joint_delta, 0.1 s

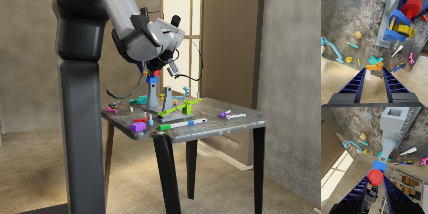R joints -25 -26 36 -110 -57 59 24, 311 92 187, 18 74 -64, -90 -15 -42, 41. L joints -52 83 -63 -121 77 57 98, 314 239 173, 11 -22 -97, -89 -46 0, 48. Camera -218 -1180 325, 39 90 -22, 92 -40 0

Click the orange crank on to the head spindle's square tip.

R500500500500500500500459 L485512505471518510573456
